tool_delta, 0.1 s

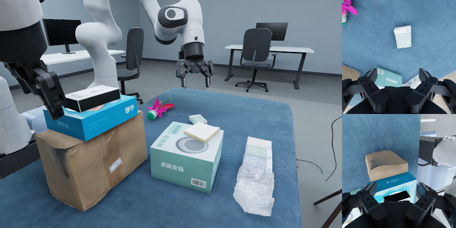R -238 128 343, -16 90 40, -78 -36 51, 85. L 99 208 736, 8 90 -43, 99 -1 16, 85. Camera 373, 0 41 91, 100 -1 0

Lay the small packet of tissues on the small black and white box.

R500500500 L520515528497500493500
